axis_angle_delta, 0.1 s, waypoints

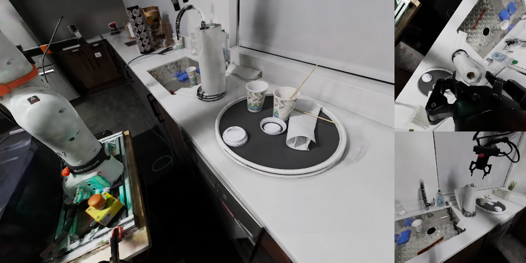R 532 251 413, 16 7 -98, 68 72 16, 87. Camera 266 -511 477, 20 71 -68, 90 -41 -15

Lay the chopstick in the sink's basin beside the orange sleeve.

position: -0.4 -3.4 -0.1; rotation: -0.90 -0.32 0.29 3.5; gripper: 8.7
